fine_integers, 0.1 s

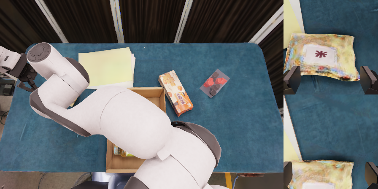R 496 304 133, 0 3 -100, -98 22 0, 85. L 531 451 131, -13 -53 -84, -97 23 1, 68. Camera 248 -4 876, 33 1 -94, 7 -100 1
49645,30370,13266,-19459,24339,373,8495,53088,45089,13084,16462,-20704,4832,6809

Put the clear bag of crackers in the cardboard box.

50011,30981,12988,-19369,24434,265,8494,53403,45717,12978,16407,-20717,4839,6804
